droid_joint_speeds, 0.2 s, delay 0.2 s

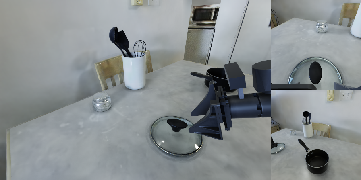R joints 17 114 56 36 -7 -2, 489 172 76, 85 38 -37, 41 -91 0, 73. Camera 377 489 360, 67 -56 -50, -66 -75 -4

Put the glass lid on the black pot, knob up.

[0.04, 0.43, 0.48, -0.05, 0.03, 0.02, 0.01]
